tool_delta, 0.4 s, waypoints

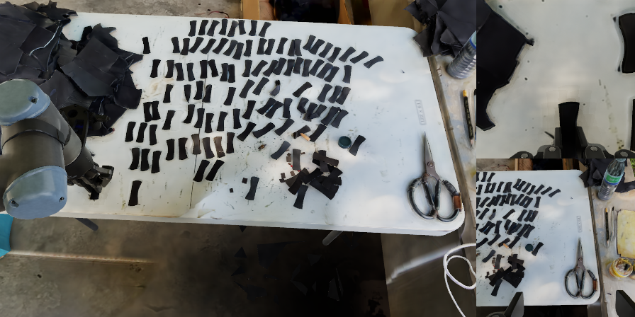R 373 340 210, 3 87 49, 100 0 -6, 88. L -317 721 279, 0 100 -3, 100 0 -6, 17. Camera 753, 0 90 44, 100 0 0

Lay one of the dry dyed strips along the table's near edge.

L500500514500500500483
